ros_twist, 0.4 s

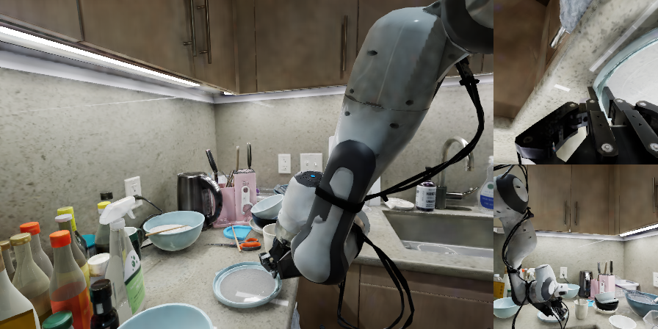R 627 42 176, 45 -12 -88, 37 93 6, 13. Camera 172 470 585, 79 -59 -16, -60 -80 -4

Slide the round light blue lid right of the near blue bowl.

twist: {linear: {x: -0.001, y: 0.000, z: -0.008}, angular: {x: 0.02, y: 0.00, z: 0.00}}
gripper: {position: 0.000}
